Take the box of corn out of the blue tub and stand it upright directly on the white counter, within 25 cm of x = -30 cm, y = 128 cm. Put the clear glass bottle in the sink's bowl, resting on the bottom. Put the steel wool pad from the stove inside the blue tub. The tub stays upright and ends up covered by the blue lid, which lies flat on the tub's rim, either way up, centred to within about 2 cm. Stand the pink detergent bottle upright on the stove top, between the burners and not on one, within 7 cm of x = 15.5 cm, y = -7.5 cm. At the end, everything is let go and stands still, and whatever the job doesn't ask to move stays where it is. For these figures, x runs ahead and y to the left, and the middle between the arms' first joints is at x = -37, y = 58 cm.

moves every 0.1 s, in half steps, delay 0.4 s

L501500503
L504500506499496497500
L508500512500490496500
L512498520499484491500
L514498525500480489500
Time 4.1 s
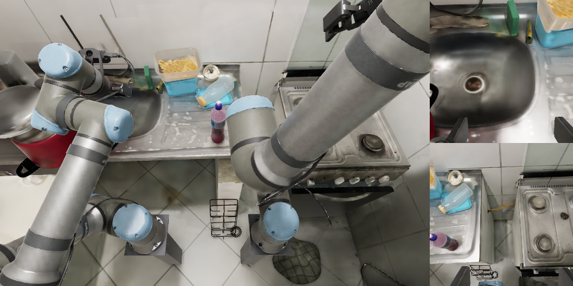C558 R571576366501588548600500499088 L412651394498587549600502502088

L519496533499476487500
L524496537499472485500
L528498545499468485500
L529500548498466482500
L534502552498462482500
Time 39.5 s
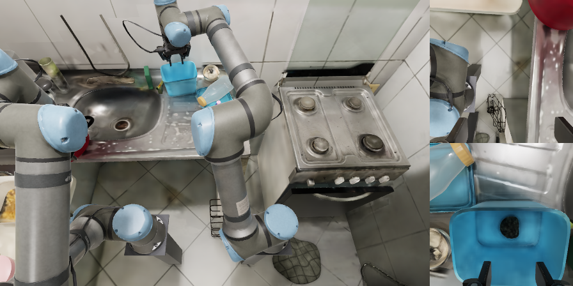C558 R457672465497599515403500477048 L400643339500600507492493599088

hold
hold
hold
R511498487498502499500
R543492455494506500500
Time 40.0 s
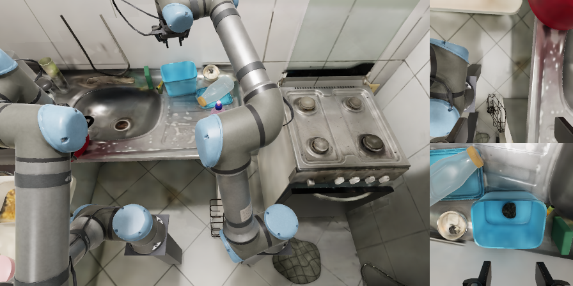C558 R459645458494596527403500477048 L400643339500600507492493599088

R586488405486510497500
R623488355480516496500
R640496316477520498500
R643512294475522497500
R631528289477520498500
R609540302477518498500
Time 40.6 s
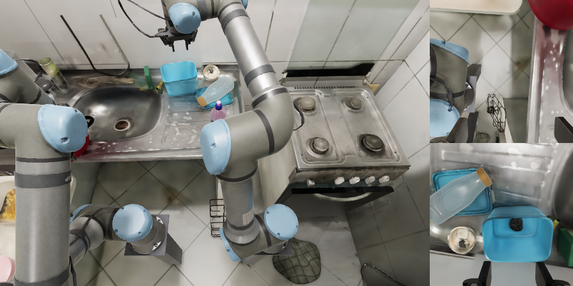C558 R466644451495597523402500480048 L400643339500600507492493599088

R582540339483516500500
R550530395487510499500
R520514454496504500500
R504504489
hold
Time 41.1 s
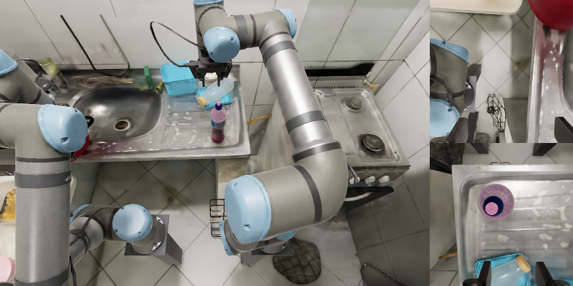C558 R498649402500600504400500497048 L400643339500600507492493599088

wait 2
R501514498498500499507
R502524494498500499507
R501532492500500500506
R501530492
R500532494
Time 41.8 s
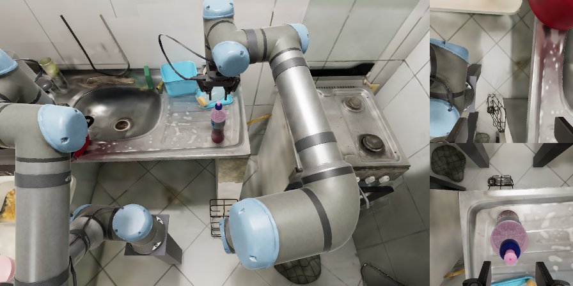C558 R502652392500600500400500500048 L400643339500600507492493599088

R500522494
R499520497
R500520500
R500516500500500500460
R501506498500500500460
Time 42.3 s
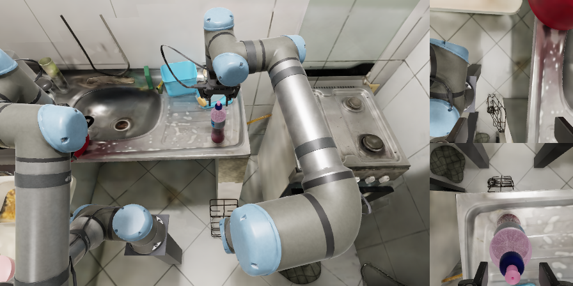C558 R502659391500600500400500500055 L400643339500600507492493599088

R500500500500500500460
R500500500500500500463
R500500500500500500474
R500500500500500500474
R500500500500500500474
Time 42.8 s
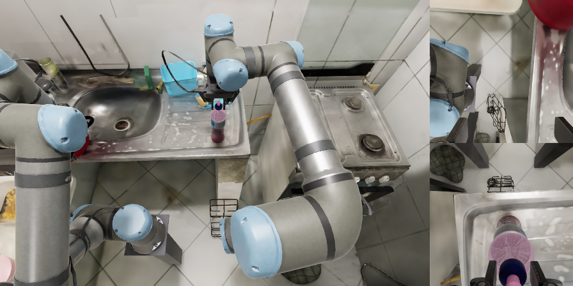C558 R502662390500600500400500500032 L400643339500600507492493599088

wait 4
R500488500
R500476500
R500466500
R499466502
R499466502
R499468502
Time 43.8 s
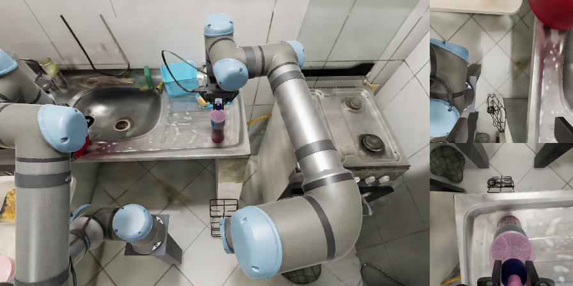C558 R502661390500600500400500500027 L400643339500600507492493599088

R500468500
R500468500
R500466500
R499466502
R499466502
